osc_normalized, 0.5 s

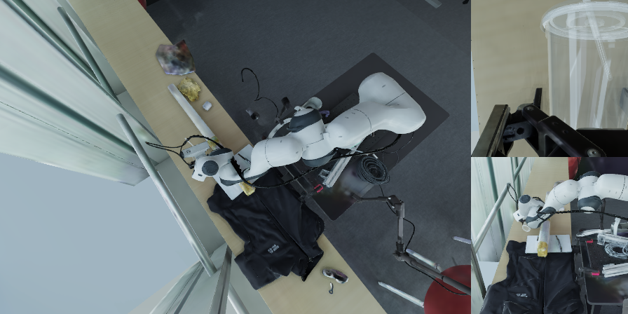R 706 -376 26, 6 -48 -87, -98 14 -14, 83. Camera 700 -8 1102, -16 -23 -96, -82 57 0

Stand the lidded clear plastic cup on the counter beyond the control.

[0.008, -0.064, 0.008, 0.117, -0.026, 0.027, -0.89]
